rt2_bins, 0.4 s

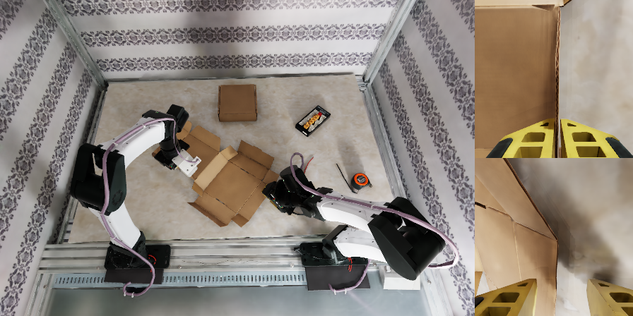R 189 -117 22, 35 52 -78, -47 -63 -62, 34. L 298 200 72, 1 3 -100, -80 60 1, 1. Camera -169 -28 936, 49 2 -87, -1 -100 -2

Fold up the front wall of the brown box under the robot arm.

0 128 129 128 128 128 128 161 128 128 128 128 128 128 255
